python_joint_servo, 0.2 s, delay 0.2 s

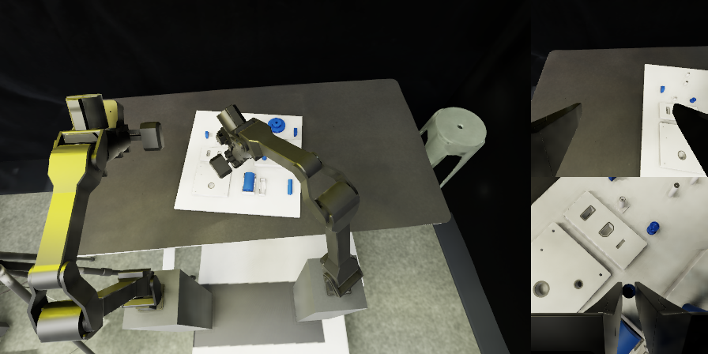R joints 34 109 81 -37 1 0, 377 1 72, 36 23 -91, 56 -83 1, 9. L joints -1 70 73 -44 0 1, 352 246 265, 75 -1 -66, -2 -100 -1, 86. Camera -115 -49 865, 47 -3 -88, -8 -100 0
right.servo_j([0.600, 1.908, 1.420, -0.642, 0.017, -0.004])
right.gripper.move(0.009)
left.servo_j([-0.015, 1.223, 1.273, -0.771, 0.004, 0.010])
left.gripper.move(0.086)

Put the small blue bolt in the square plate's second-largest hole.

right.servo_j([0.654, 1.933, 1.450, -0.665, 0.020, -0.001])
right.gripper.move(0.000)
